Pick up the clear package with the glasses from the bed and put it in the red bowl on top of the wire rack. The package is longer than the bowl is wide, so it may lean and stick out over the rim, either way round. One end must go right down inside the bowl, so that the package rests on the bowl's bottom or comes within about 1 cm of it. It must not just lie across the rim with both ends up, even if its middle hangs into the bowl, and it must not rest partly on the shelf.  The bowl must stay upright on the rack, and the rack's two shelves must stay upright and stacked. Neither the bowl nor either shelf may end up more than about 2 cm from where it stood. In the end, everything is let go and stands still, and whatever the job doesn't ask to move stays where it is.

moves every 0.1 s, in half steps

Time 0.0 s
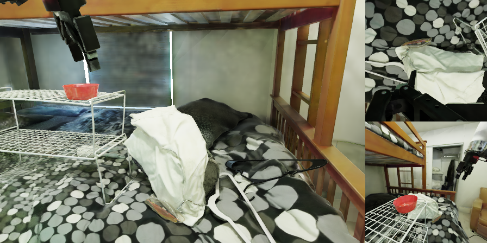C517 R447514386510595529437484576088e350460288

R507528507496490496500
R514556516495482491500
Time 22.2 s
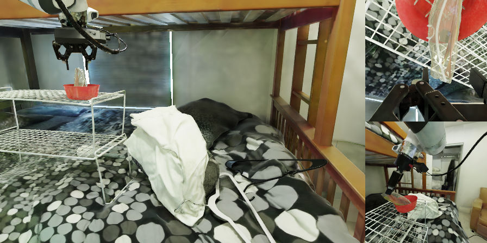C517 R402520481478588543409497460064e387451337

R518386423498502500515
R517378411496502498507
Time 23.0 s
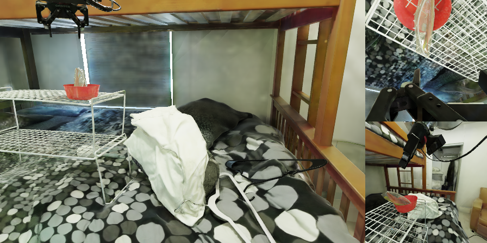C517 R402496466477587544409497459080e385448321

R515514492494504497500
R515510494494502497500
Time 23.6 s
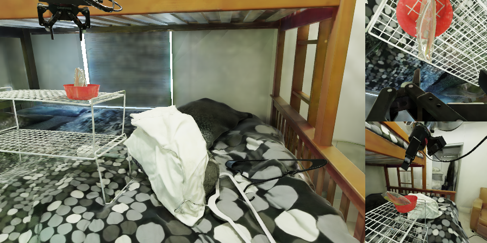C517 R404498464479588542408497460080e385448321

hold
R500498504
R500498504
R500498504
R500498504
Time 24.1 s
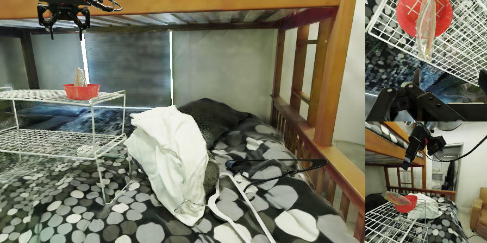C517 R404498464479588542408497460080e385448321

hold
hold
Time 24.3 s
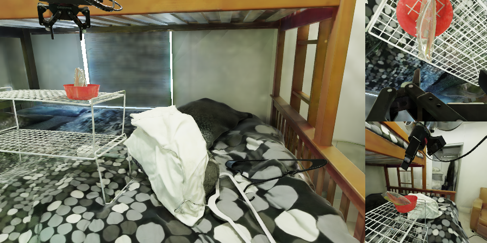C517 R404498465479588542408497460080e385448322

hold
hold
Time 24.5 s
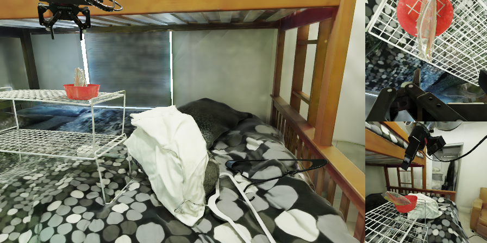C517 R404498465479588542408497460080e385448322

hold
hold
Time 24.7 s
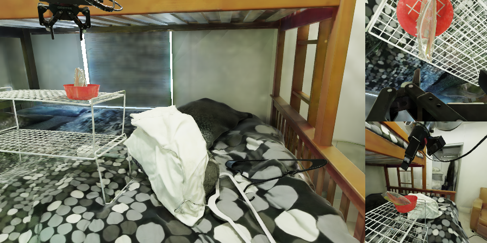C517 R404498465479588542408497460080e385448322

hold
hold
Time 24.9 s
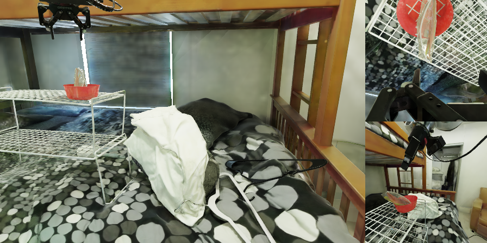C517 R404498465479588542408497460080e385448322

hold
hold
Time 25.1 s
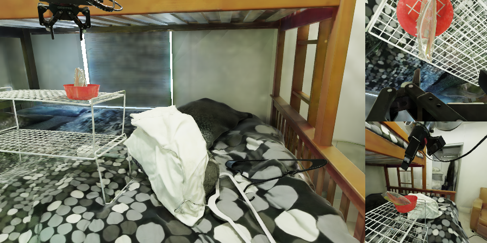C517 R404498465479588542408497460080e385448322

hold
hold
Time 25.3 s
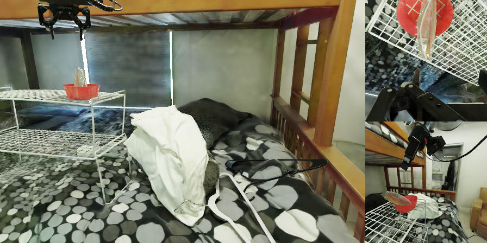C517 R404498465479588542408497460080e385448322

hold
hold
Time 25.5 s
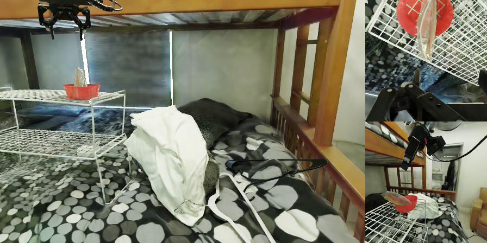C517 R404498465479588542408497460080e385448322

done
